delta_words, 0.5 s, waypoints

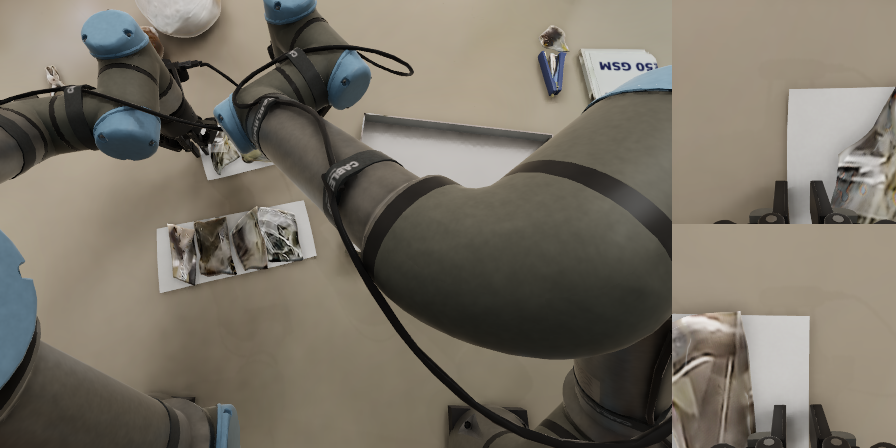R -72 673 431, 0 100 0, 97 0 26, 17. L -309 674 366, 0 100 -1, 96 0 26, 17. Camera 695, -1 96 28, 100 1 0

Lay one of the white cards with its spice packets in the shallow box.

R right 1 down 5 near 1 tipaway 0 close 1 L down 5 near 1 tipaway 0 open 1
